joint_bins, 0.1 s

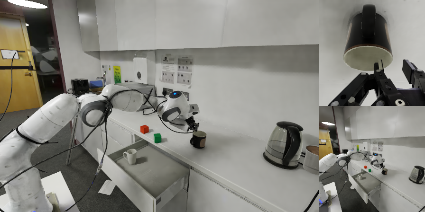R joints -20 51 6 -64 11 149 -23, 876 -228 113, 60 0 -80, 2 100 1, 37. Camera 48 -762 578, 66 69 -30, 73 -69 1

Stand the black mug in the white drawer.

128 129 127 128 128 128 128 108
